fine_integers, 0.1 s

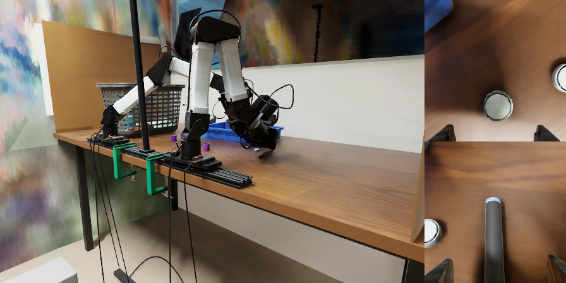R 323 -336 39, 82 13 -56, 16 -99 0, 53. L 357 -204 55, 34 -25 -90, -60 -80 0, 44. Camera -519 -792 242, 74 64 -20, 66 -75 0
32256,-33576,3887,-26966,-2128,-14405,5339,35729,-20356,5454,27903,-9290,6269,4411

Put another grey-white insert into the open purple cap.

32221,-33388,4077,-26656,-2408,-14502,5396,35920,-20623,5018,27843,-9194,6246,4432
